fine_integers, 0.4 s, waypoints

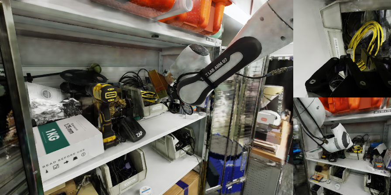R 790 50 439, 75 3 -66, 66 5 75, 30. Camera 167 442 603, 86 -46 -21, -47 -88 1
79001,5039,43885,16619,17754,7795,3036

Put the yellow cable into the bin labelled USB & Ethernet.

79185,6321,44497,16555,17672,8147,2985
